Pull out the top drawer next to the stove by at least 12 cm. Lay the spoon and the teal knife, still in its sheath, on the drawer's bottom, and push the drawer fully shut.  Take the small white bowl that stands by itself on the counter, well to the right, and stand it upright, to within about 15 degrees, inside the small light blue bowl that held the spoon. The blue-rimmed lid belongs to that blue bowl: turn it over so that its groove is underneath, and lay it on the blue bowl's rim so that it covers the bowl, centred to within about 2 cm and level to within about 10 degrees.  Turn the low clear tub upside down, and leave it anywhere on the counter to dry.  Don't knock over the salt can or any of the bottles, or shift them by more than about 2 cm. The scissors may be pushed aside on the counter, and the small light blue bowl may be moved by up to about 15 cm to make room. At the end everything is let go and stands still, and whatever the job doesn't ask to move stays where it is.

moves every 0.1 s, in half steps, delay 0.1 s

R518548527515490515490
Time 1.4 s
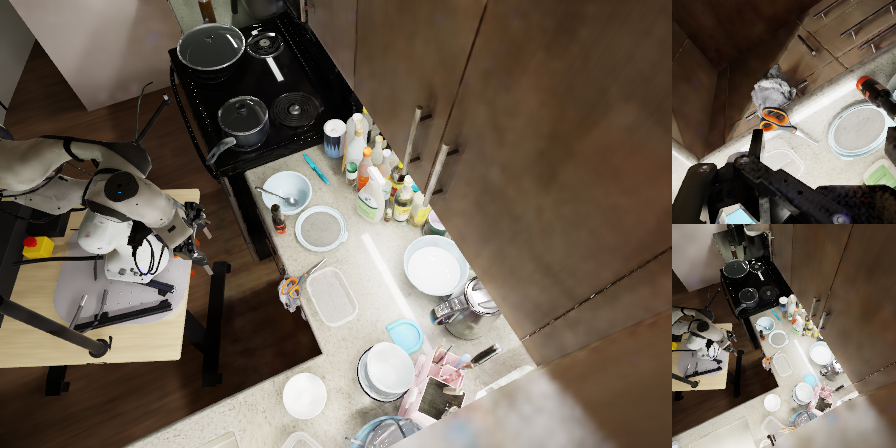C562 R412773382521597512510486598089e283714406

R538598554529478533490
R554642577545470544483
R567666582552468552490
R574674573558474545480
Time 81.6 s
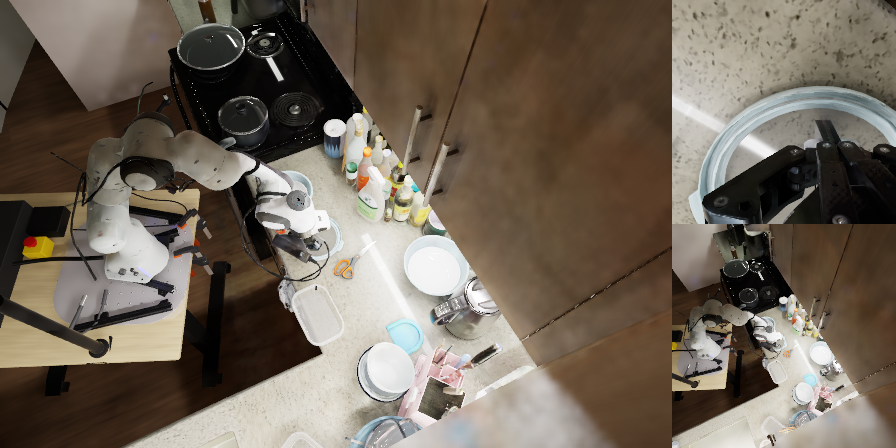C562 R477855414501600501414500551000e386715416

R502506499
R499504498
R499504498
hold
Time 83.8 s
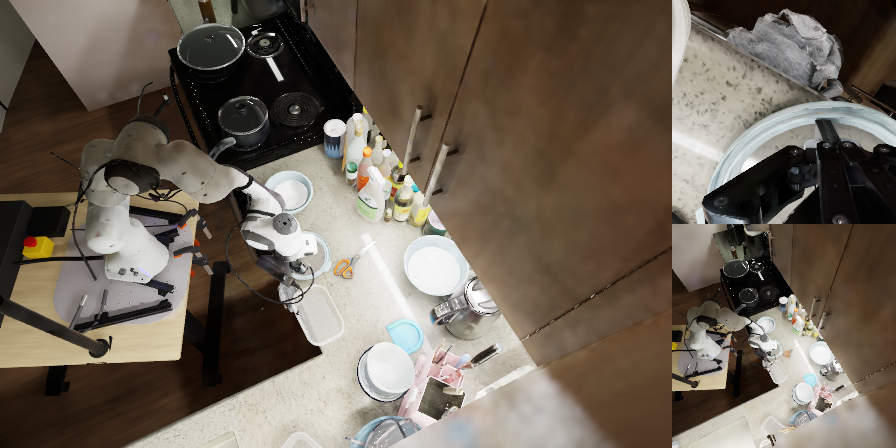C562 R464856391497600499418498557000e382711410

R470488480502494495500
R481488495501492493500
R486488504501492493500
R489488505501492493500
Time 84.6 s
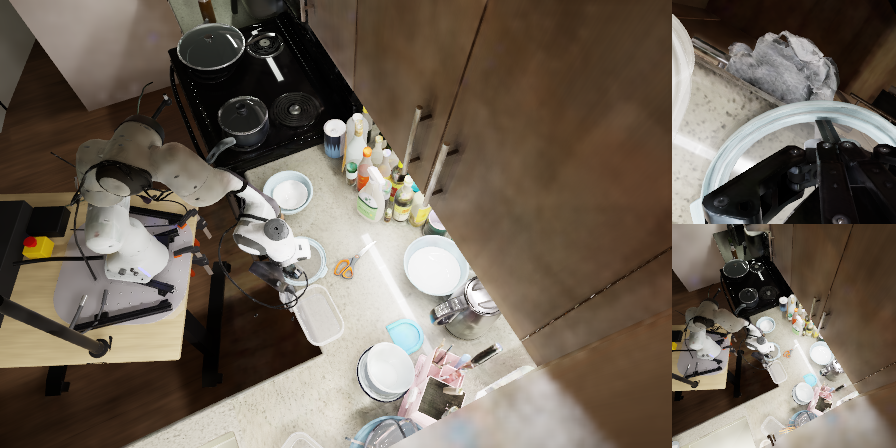C562 R461855388500600500416500555000e379709409

hold
hold
R502504499
R502504499
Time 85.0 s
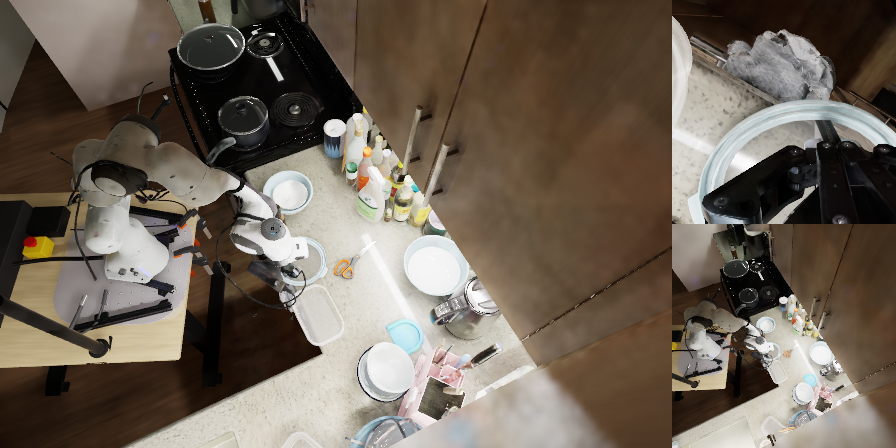C562 R460854389500600500416500555000e378709408

R502504499
R504504498
R504504498
R504504498
R504504498
R504504498
R504504498
R504504498
R504504498
R504502498
R504500500
R504500500
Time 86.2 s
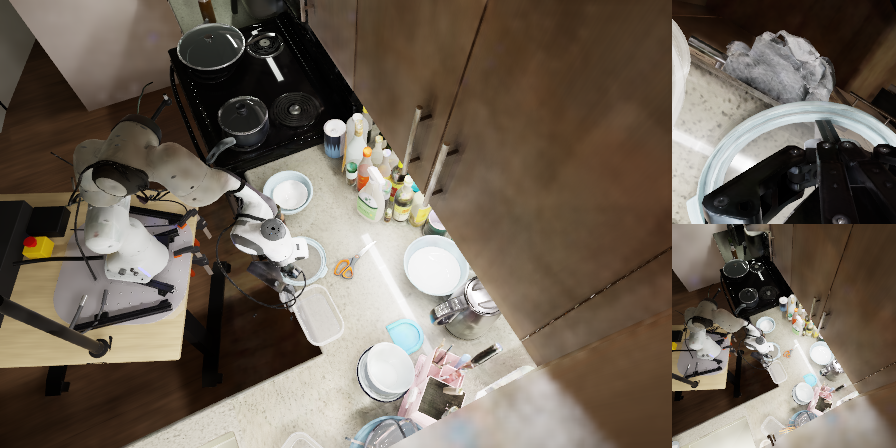C562 R460855388500600500416500555000e378709408

hold
hold
hold
hold
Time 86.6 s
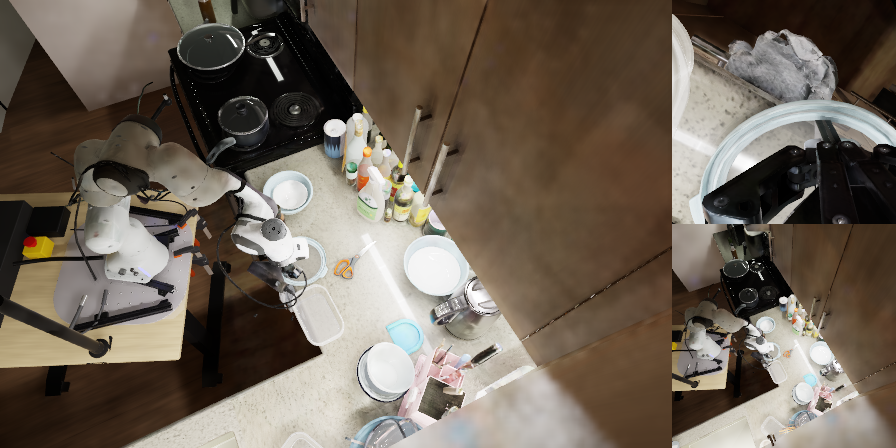C562 R461855388500600500416500555000e378709408

hold
R498462501
R498426501
R490412498512512497514
R476408495524524494500
R461428490539540490506
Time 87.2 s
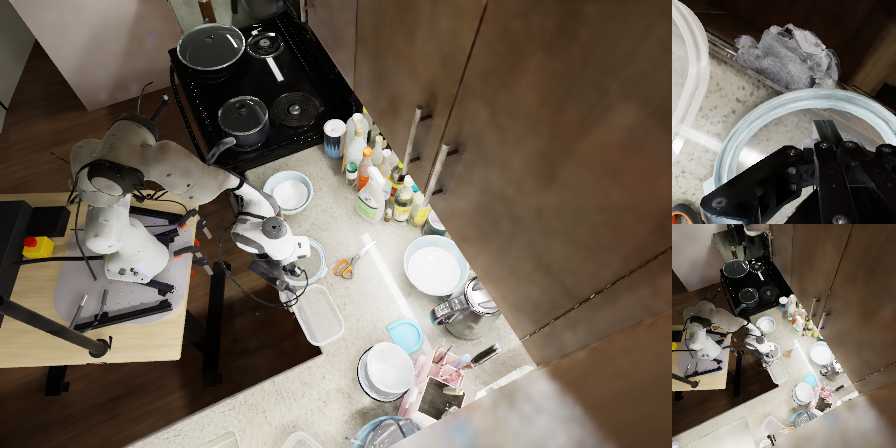C562 R463847388503600504419500559013e375707407

R448450485552550485500
R441468484558554484500
R440476486560554483506
R446480490563552484512
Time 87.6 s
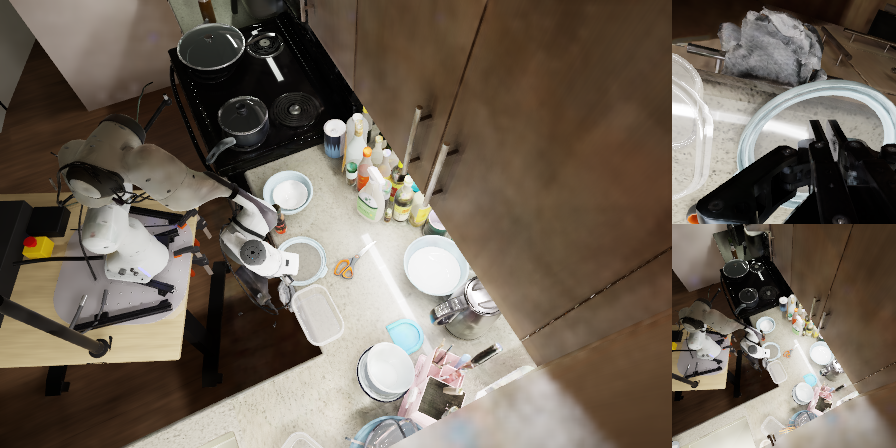C562 R458843384515595528439487578011e369704403

R454482493565552485510
R461486490567550489511
R466490486569548493507
R473500481571546498513
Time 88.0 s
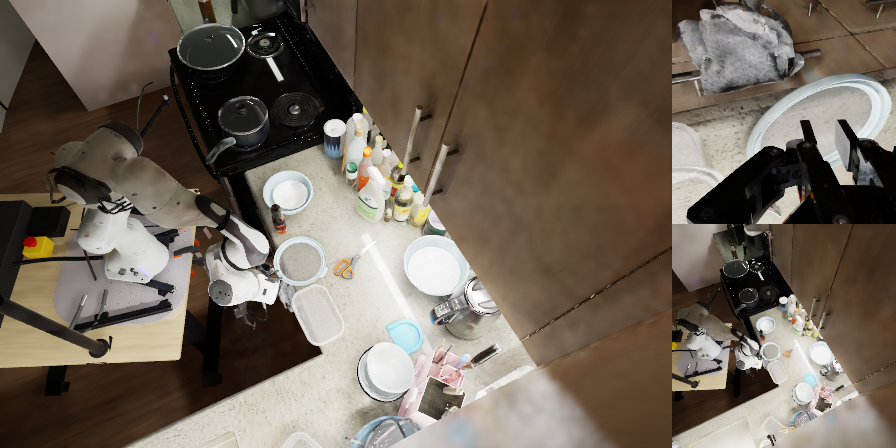C562 R454841382533580551462462584028e368704397

R477510477574542501507
R483520475576540505513
R489526470578538506507
R497534471579536508511
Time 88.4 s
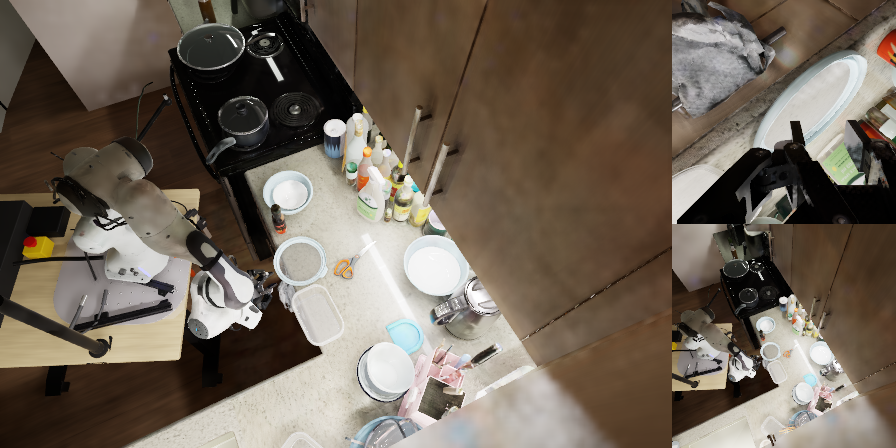C562 R450842379546556568479432570044e374709388

R500540474583534511505
R506548482587526516506
R511552491589520517500
R517560499592514518500
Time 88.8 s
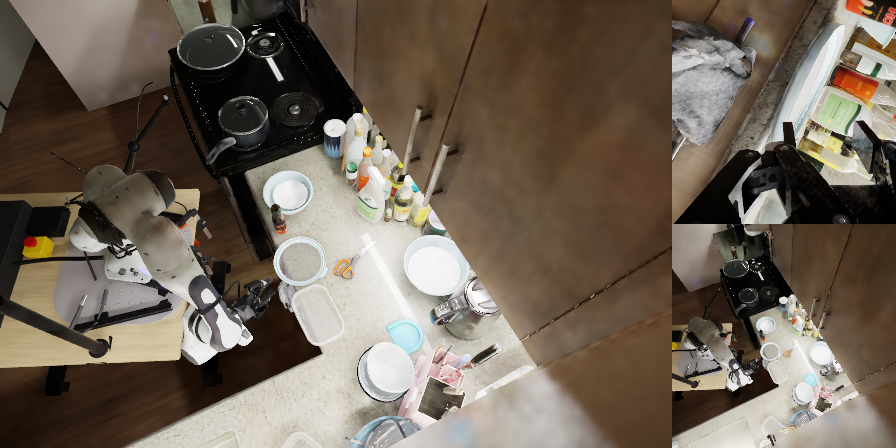C562 R450847376557528577492409540051e384723375

R519564505594510517500
R515548505568504513500
R510530502544500507500e515584444
R506508500524496505500e503540471
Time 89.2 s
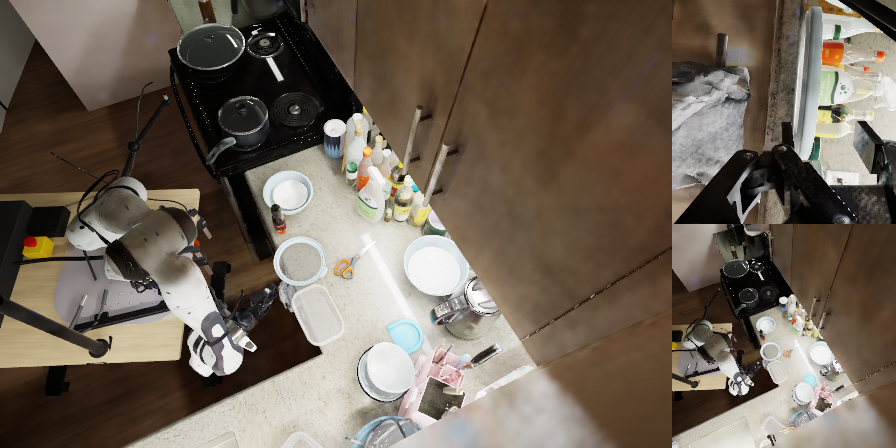C562 R451856376561504579498400506051e392740363

R507486497513496505500
R503478497509496505500
R498478501508496503500
R493482505506496504500
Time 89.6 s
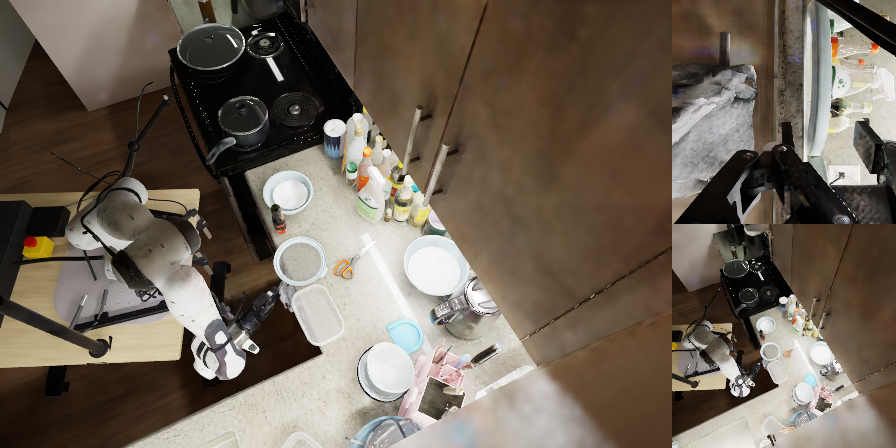C562 R454856375561501579499400502051e392744360

R489488505503496503500
R489492505
R491494504
R493496503
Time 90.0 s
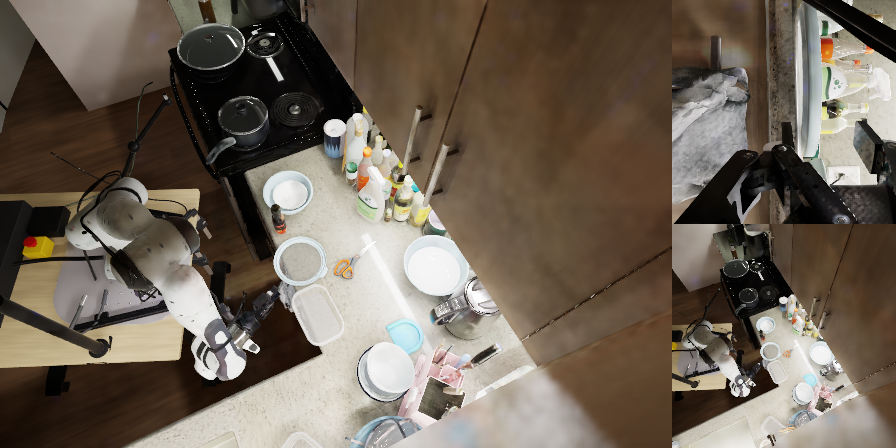C562 R453855376560500580500400500051e392744360

R495498504
R497500503
R497500503
hold
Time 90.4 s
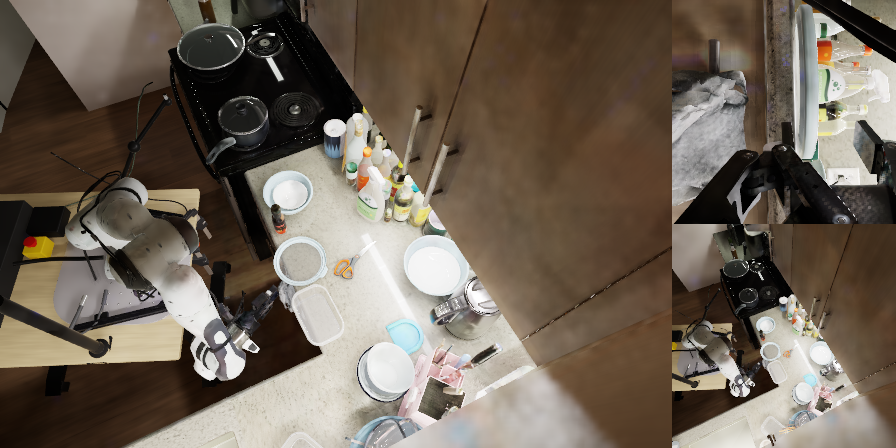C562 R452854376560500580501400500051e392744360

hold
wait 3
R510504513
R518504527
R527504539
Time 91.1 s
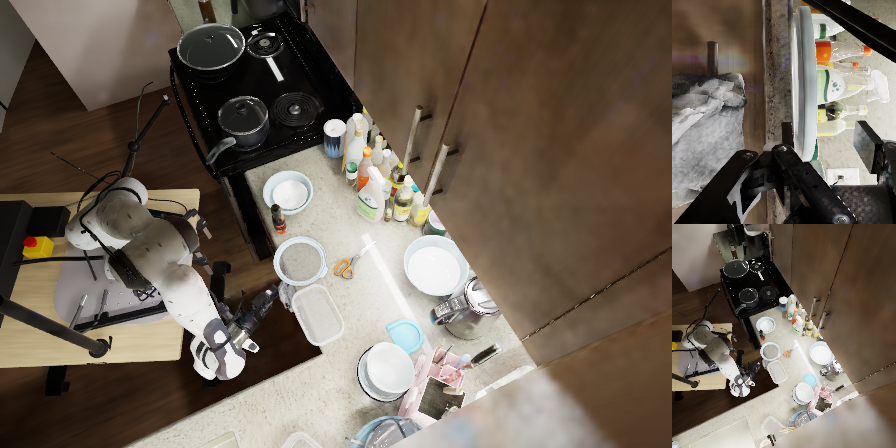C562 R453854377559499581500400499051e392743360

R532508545
R534508540
R534510534496506500500
R530508524496506500500
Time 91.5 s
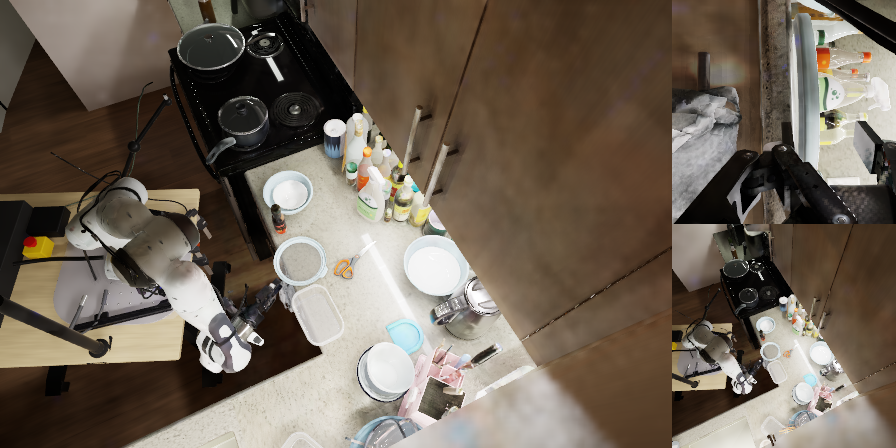C562 R456854384558499582500400498051e393743362

R525508518496506500500
R518508507496506500500
R514510503496506500500
R513510499496506500485
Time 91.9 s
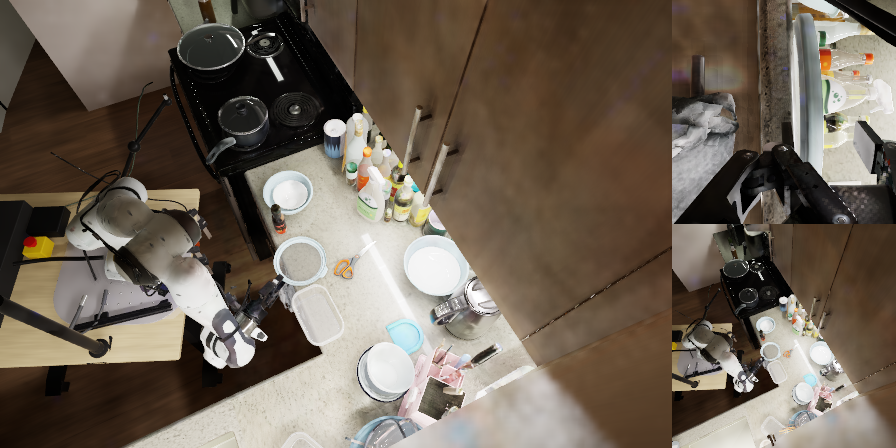C562 R457854386558499582500400498051e393742363

R513510499496506500485
R513508499496506500477
R513508499496506500487
R509508501496506500475
